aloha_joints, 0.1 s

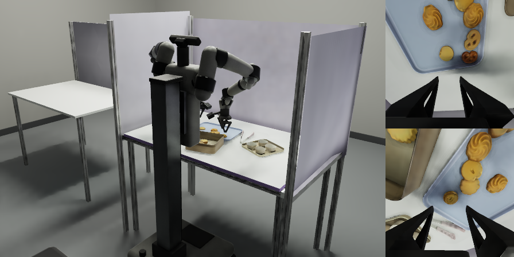R joints -67 20 -94 -91 -11 20 -56, 424 7 58, -1 0 -100, 68 73 0, 69. L joints -72 50 -94 -93 10 26 -46, 444 235 86, 0 0 -100, -100 9 0, 45. Torso joints 640. Base. Camera -1311 -1150 819, 73 59 -34, 63 -78 0
[-1.257, 0.874, -1.648, -1.624, 0.179, 0.448, -0.809, 0.50, -1.169, 0.347, -1.640, -1.583, -0.198, 0.355, -0.982, 0.77, 0.640, 0.000, 0.000, 0.000]

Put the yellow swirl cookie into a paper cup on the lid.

[-1.257, 0.874, -1.648, -1.624, 0.179, 0.447, -0.809, 0.51, -1.169, 0.347, -1.640, -1.583, -0.199, 0.355, -0.982, 0.76, 0.640, 0.000, 0.000, 0.000]
